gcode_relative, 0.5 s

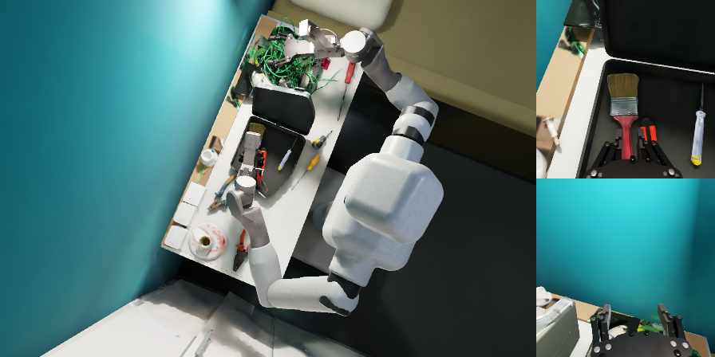R 455 -347 251, 89 32 -32, 34 -94 3, 70. L 390 -61 41, 15 -61 -77, -97 -25 1, 22. Camera 233 152 1397, 5 -11 -99, -90 -43 0

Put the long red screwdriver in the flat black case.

T1 G91 G1 X-95.4 Y-58.8 Z-16.3 A-10.1 B15.2 C22.2 S69.6
T2 G91 G1 X-31.2 Y74.7 Z33.1 A-4.7 B-1.9 C7.1 S21.8
